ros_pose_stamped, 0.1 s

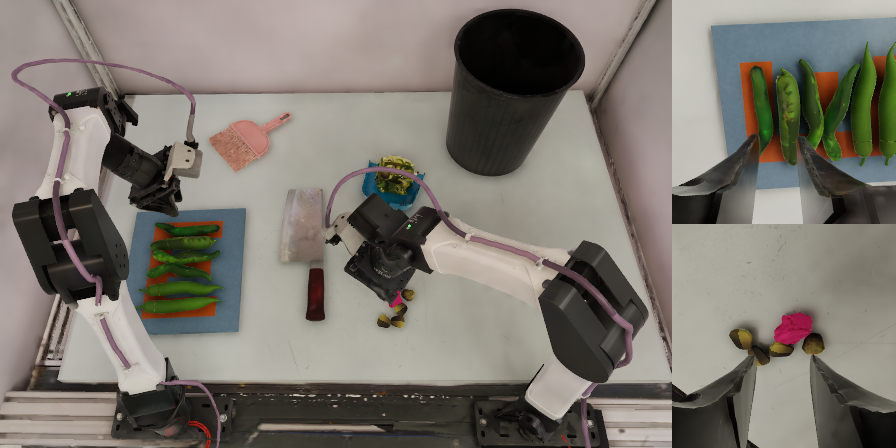R 225 -62 77, 22 23 -95, 84 -55 6, 38. L 352 323 149, -1 -57 -82, -100 0 1, 26. Camera -174 6 968, 51 3 -86, 2 -100 -2
right_pose: {position: {x: 0.2250, y: -0.0620, z: 0.0769}, orientation: {x: -0.865, y: -0.474, z: -0.154, w: 0.051}}
right_gripper: {position: 0.0378}
left_pose: {position: {x: 0.3518, y: 0.3234, z: 0.1488}, orientation: {x: 0.677, y: -0.671, z: 0.209, w: 0.216}}
left_gripper: {position: 0.0257}

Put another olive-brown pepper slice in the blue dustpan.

right_pose: {position: {x: 0.2020, y: -0.0609, z: 0.0667}, orientation: {x: -0.839, y: -0.526, z: -0.124, w: 0.066}}
right_gripper: {position: 0.0381}
left_pose: {position: {x: 0.3517, y: 0.3232, z: 0.1488}, orientation: {x: 0.677, y: -0.671, z: 0.209, w: 0.217}}
left_gripper: {position: 0.0259}
